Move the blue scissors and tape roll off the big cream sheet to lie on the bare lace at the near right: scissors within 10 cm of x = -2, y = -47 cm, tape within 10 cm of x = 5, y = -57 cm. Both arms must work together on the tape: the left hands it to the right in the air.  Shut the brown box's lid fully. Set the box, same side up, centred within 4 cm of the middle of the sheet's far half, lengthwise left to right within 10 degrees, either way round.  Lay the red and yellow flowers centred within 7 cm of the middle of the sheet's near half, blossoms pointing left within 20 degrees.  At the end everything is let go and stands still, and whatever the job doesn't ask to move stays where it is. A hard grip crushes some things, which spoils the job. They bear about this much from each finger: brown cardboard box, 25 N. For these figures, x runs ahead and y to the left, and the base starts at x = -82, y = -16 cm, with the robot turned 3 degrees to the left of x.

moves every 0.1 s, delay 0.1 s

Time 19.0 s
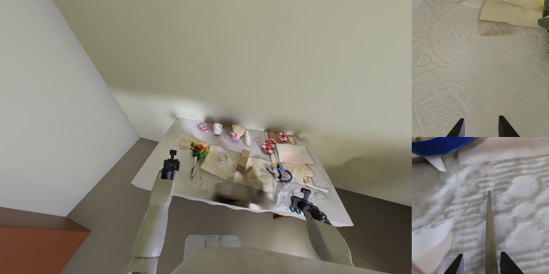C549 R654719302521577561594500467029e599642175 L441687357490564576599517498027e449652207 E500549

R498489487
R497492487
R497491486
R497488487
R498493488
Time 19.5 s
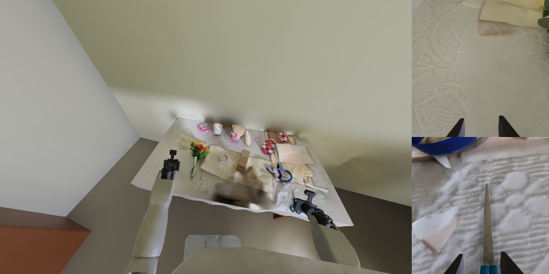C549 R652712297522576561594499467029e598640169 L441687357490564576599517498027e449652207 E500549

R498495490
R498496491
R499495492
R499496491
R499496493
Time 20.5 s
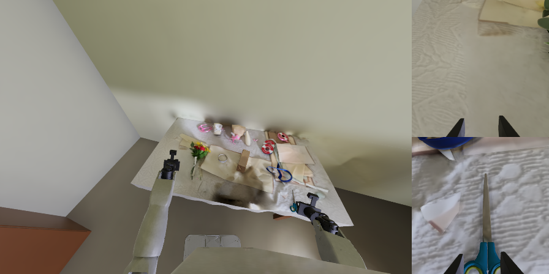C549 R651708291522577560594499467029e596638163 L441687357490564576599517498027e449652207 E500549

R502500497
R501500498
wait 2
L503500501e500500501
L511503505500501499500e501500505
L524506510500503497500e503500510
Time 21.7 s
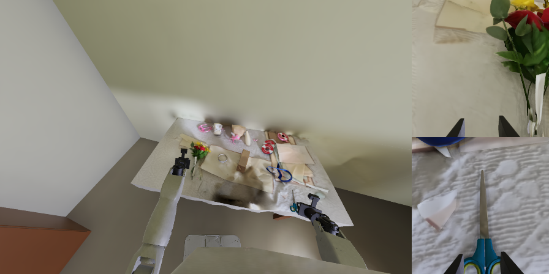C549 R651709290522577560594499466029e597638162 L463694365502565576599509489027e451652216 E500549

L565513523499506495500e509496533
L565513521499507495500e510495534
L563512519498507496500e510494535
L558512517498505497500e509493535
L554511516498505498500e509492534
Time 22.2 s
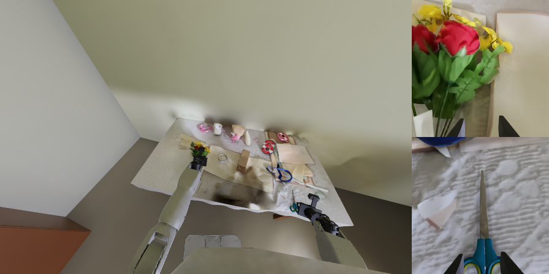C549 R651709290522577560594499466029e597638162 L496702373517567572597500478027e456650231 E500549

L547511513498505499500e509491532
L540511511498504501500e508491530
L532510511499502501500e506491528
L526509510499502502500e506491525
L519507509e505492521
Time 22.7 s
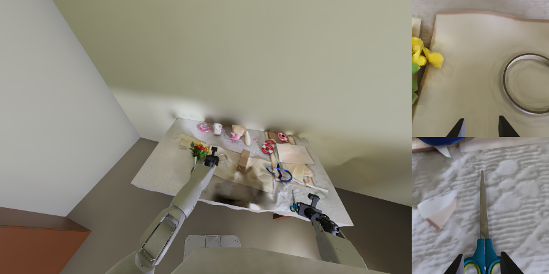C549 R651709290522577560594499466029e597638162 L518709377523570568595498470027e459646245 E500549

L513505507499501502500e504493517
L508503506e502494513
L505502504e502496508
L502500503e501498504
hold
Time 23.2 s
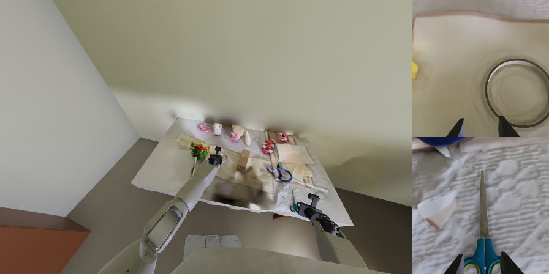C549 R651709290522577560594499466029e597638162 L524711379522571567595499469027e461643251 E500549

hold
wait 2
L501501502
L502502503
L504504507
L506505511
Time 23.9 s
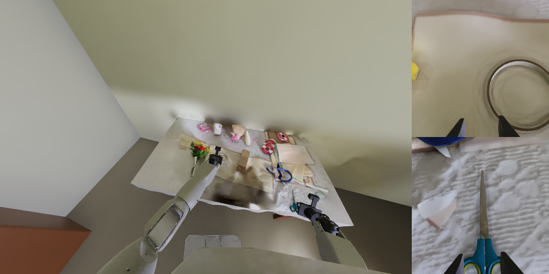C549 R651709290522577560594499466029e597638162 L524712380521571567595500470027e462643253 E500549

L509508515
L510508518
L508504512
L507504510500501500500
L506506509
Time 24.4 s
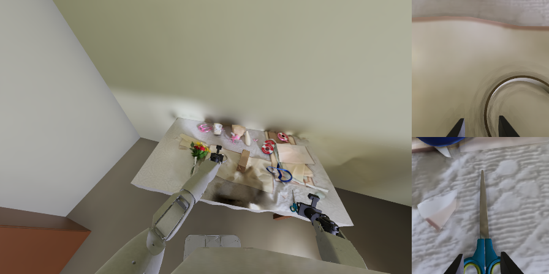C549 R651709290522577560594499466029e597638162 L527716386522571567595499470027e468639259 E500549

L502510507
L504506506
L505505505
L504505503
L502503502
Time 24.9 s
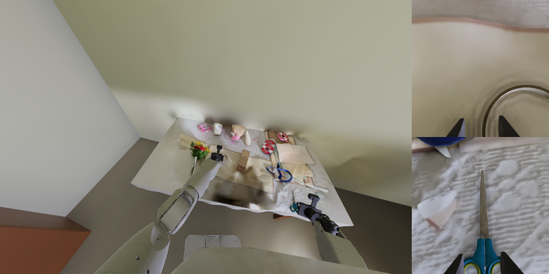C549 R651709290522577560594499466029e597638162 L528720389522571567595499470027e472636264 E500549

L501504501
L501505500e499496506
L501504500e498497506
L499502502
L497500503501500501473
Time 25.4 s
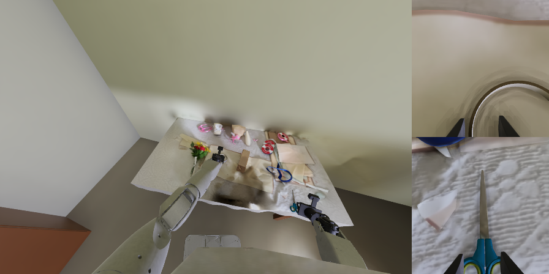C549 R651709290522577560594499466029e597638162 L530723388523571566595499468027e474635265 E500549

L499499501501500501473
L499499500500500500487
hold
hold
hold
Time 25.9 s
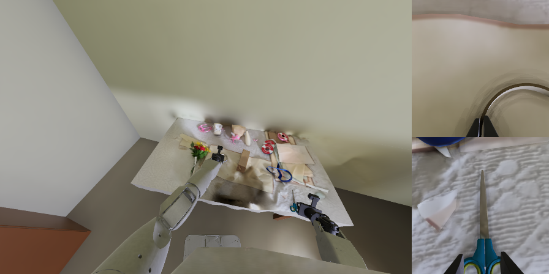C549 R651709290522577560594499466029e597637162 L529722389522571567595499469003e474635266 E500549

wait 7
R498498501501498500500 L500498500
R497498502501497499500 L500495500
R492496505501493499500 L502488499501502500497
R487494508502490499500 L503484498
R483490512503486497500 L505478495501504501497
R482489513503484496500 L507474492501506502497
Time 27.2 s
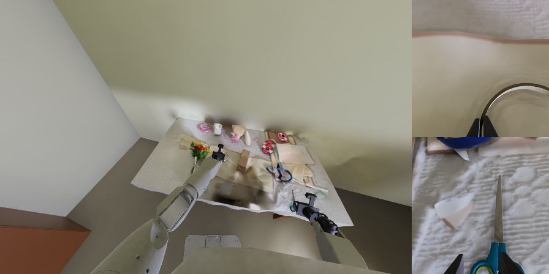C549 R647707293517575564597499476029e601635161 L531716390525570567594499466003e470636265 E500549

R478489515503482496500 L511469491503509502497
R478488515504482496500 L512469491503510501497
R478487516504481496500 L512470490503510501497
R477487515503481496500 L512469491503510502497
R478487515503481495500 L513468491503510502497
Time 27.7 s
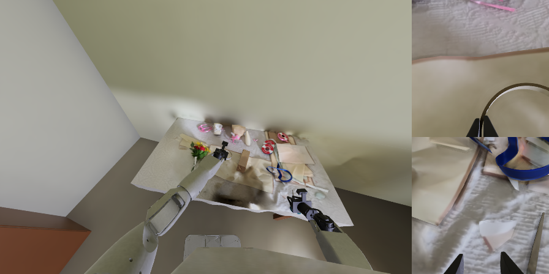C549 R635702300500571571600494506029e613630161 L537701385533568565588503452003e460638262 E500549

R478486516504481496500 L514467490503510501497
R477488516504481496500 L514469490503511501497
R477488517504482496500 L515471491504512502497
R477487517504481496500 L517476492504513502497
R477485519505481496500 L519481490504515502497
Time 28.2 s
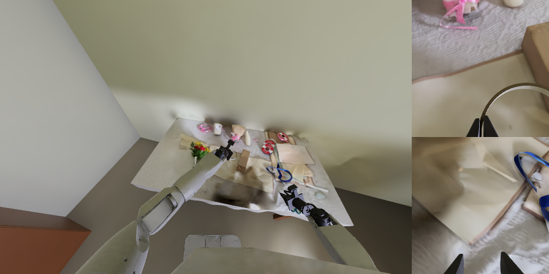C549 R622698306481567572592486537029e625625165 L545688379544567560576507436003e452637263 E500549

R478484520505481496500 L522489487505517503497
R478485519504482496500 L523493487506518503497
R478486518504482496500 L525496487506518502497
R478486519504481496500 L525495488506518502497
R478486519504481496500 L526495488506518502497
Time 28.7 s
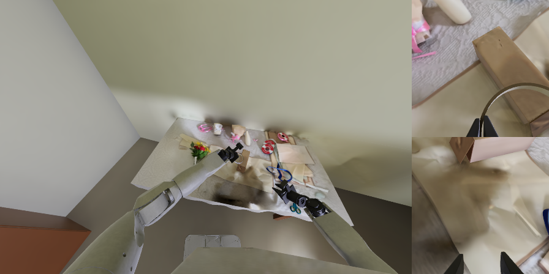C549 R609692313462564567574478563029e635621174 L558684370559564549552516416003e448632269 E500549

R479485520505482495500 L525497488505518503497
R480484520505482495500 L525497488505518503497
R478486519504481496500 L526497488506519502497
R480486520504482496500 L529495487506519501497
R482485521505483496500 L530495486506519502497
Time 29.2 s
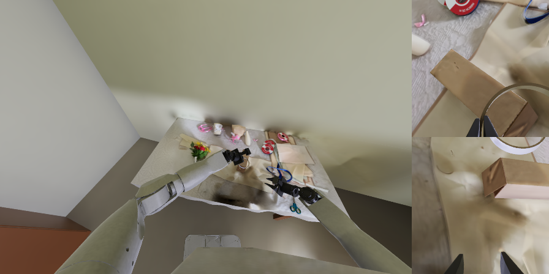C549 R597687320446563555548469582029e642620187 L570685361570564533521525406003e449627277 E500549

R485486518504486497500 L530495486506519502497
R488489514503489498500 L529495487505518502497
R494493509502494498500 L519495494503511501497
R497496506501497499500 L516496495503509501497
R498498504501498499500 L516498492503510501497
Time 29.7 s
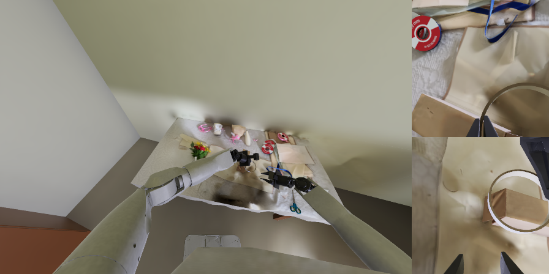C549 R590683326439563548531463588029e645620197 L583683354575564517494532405003e456622283 E500549

R497499502 L515500492503510501497
R498498502500498500500 L511499496502507501497
R500497502 L511498496502506500497
R500498502 L510498496502506500497
L508499496502505501497
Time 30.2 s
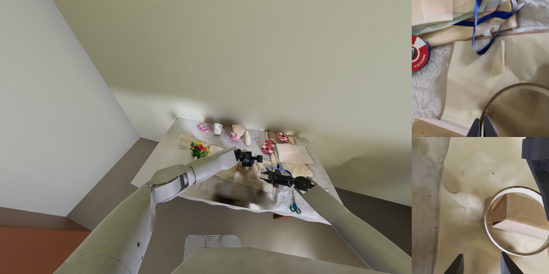C549 R590683326438563547529463588029e645620198 L588684351576565509481535408003e460620285 E500549

L507499497502505501497
L507498497501504500497
L507499498501504500497
L507499497501504500497
L505500498501503500497
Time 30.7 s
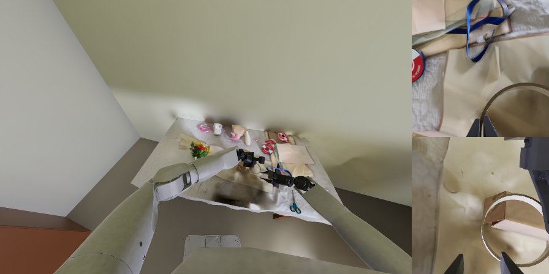C549 R590682327438563546528463588029e645620198 L590684349576565505474536410003e463619286 E500549

L503499500
hold
hold
hold
hold
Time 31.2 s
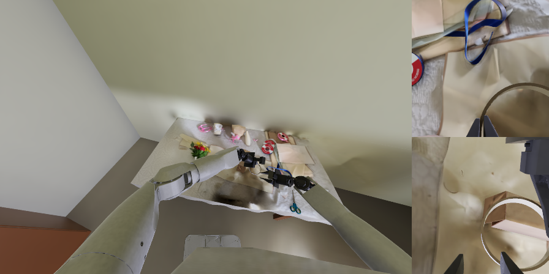C549 R590683327438563546528463588029e645620199 L591684349576565504473537411003e464618287 E500549

hold
R498501501
R497502502
R492503505
R488504507
R484506508
R485507509
R490506508
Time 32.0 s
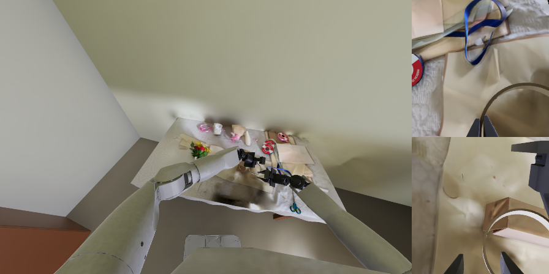C549 R585685329437563546527463589029e642622201 L591684349576565504472537411003e464618287 E500549

R494505507
R496505506
R496506505
R496504504
R497504504
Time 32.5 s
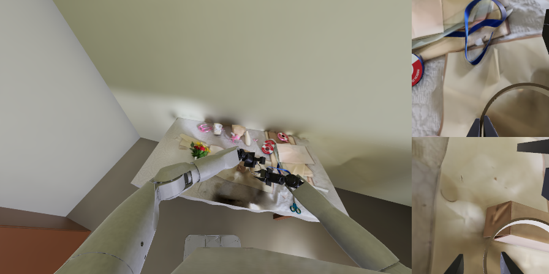C549 R582688331438563546527463589029e639625204 L591684349576565504472537411003e464618287 E500549

R499505505
R500505504
R499503503
R499502502
R499502501501501500471
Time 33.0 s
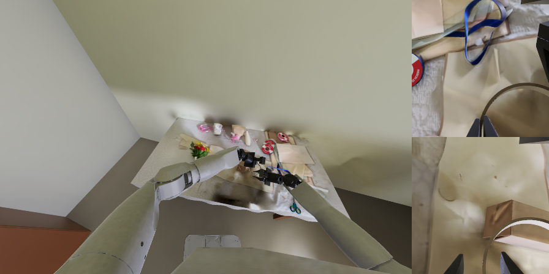C549 R582690332438564546528463589029e638627205 L591684349576565504472537411003e464618287 E500549

R500501501501501500471
R499500500501500500485
hold
hold
hold
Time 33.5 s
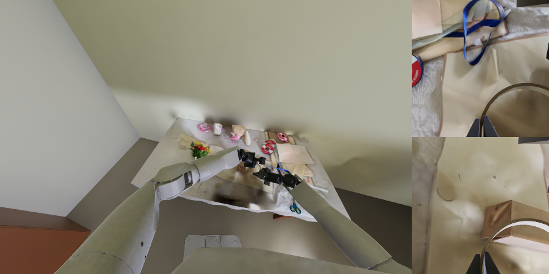C549 R582691333438563546528462588004e638627205 L591684348576565503472537412003e464618287 E500549

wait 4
L500500500500500500524
L500500499500500500524
L500500499500500501519
hold
hold
hold
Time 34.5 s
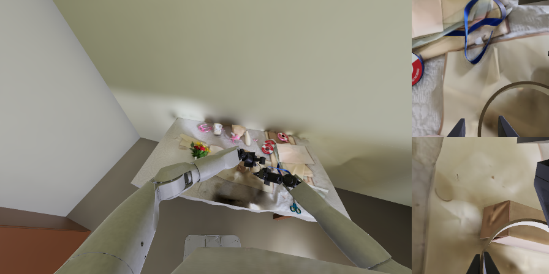C549 R582691333438563547528462588003e638627205 L591684349575566504472537411026e464618287 E500549

hold
L499497499
L499495498
L497490497
L492488498
R503500499499501500498 L483486500
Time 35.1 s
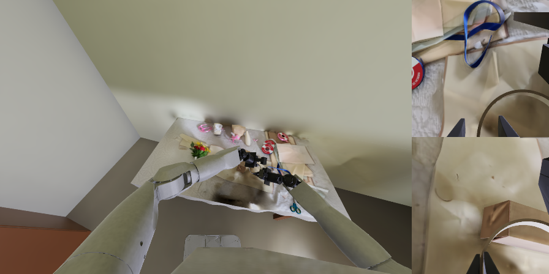C549 R582691333438563547528462588003e638627205 L592681347575566503471538412026e462618287 E500549

R506501498499503500498 L477484501
R512503494499505501498 L473489503499496499500
R518505491498507502498 L472496504498494499500
R526508487498511503498 L475507501496490499500
R530510485497513503498 L478515497494487498500
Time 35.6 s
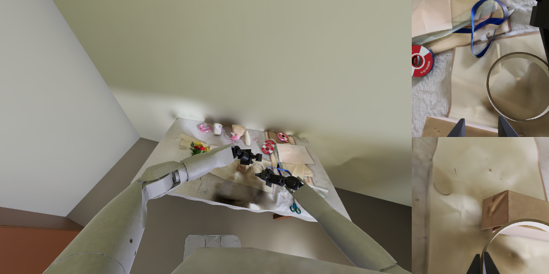C549 R587691331440562551535464586003e638626201 L581675349576565508477537410026e451618286 E500549

R533512482496514503498 L483524492493485497500
R532512481496513503498 L485529490492483497500
R533511482497514503498 L486530490492482497492
R532511481497514504498 L487529489492483497492
R531512481497514504498 L487529490492483497489
